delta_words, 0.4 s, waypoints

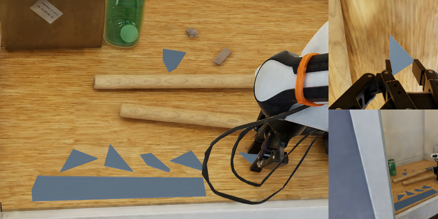R 297 842 595, -18 98 -5, 0 -5 -100, 37. Camera 870, 11 77 63, 99 -14 0

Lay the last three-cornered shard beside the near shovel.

R right 11 down 10 away 16 tipaway 3 ccw 1 tipright 1 close 37
